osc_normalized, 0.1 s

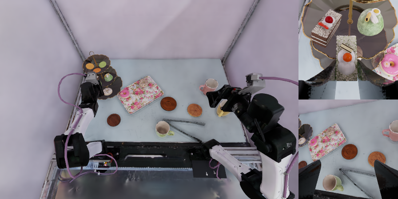R 156 -258 428, 94 20 -26, 12 -94 -31, 84. L 372 352 170, 93 12 -36, 13 -99 0, 27. Camera -176 9 951, 51 2 -86, 1 -100 -2

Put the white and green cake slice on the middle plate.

[0.000, 0.000, 0.000, 0.000, 0.000, 0.000, -1.00, 0.032, 0.001, -0.027, 0.000, 0.000, 0.000, 0.38]
